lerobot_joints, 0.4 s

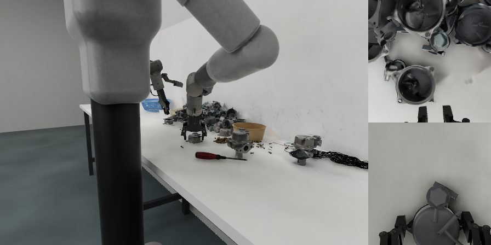R joints 45 14 -90 -87 73 44 -29, 336 130 19, 27 42 -86, 84 -54 0, 65. L joints -7 76 29 -92 -85 51 13, 381 479 75, 31 4 -95, -3 -100 -5, 18. Camera -156 -636 259, 49 85 -19, 86 -50 0
{"right_j1.pos": 45.2, "right_j2.pos": 14.4, "right_j3.pos": -89.7, "right_j4.pos": -87.3, "right_j5.pos": 72.6, "right_j6.pos": 44.0, "right_j7.pos": -29.4, "right_grip.pos": 89, "left_j1.pos": -7.2, "left_j2.pos": 76.2, "left_j3.pos": 28.6, "left_j4.pos": -92.5, "left_j5.pos": -85.3, "left_j6.pos": 51.4, "left_j7.pos": 12.8, "left_grip.pos": 25}

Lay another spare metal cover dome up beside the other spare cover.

{"right_j1.pos": 46.6, "right_j2.pos": 16.0, "right_j3.pos": -84.4, "right_j4.pos": -95.5, "right_j5.pos": 79.9, "right_j6.pos": 51.3, "right_j7.pos": -37.1, "right_grip.pos": 100, "left_j1.pos": -7.2, "left_j2.pos": 76.2, "left_j3.pos": 28.6, "left_j4.pos": -92.5, "left_j5.pos": -85.3, "left_j6.pos": 51.4, "left_j7.pos": 12.8, "left_grip.pos": 27}
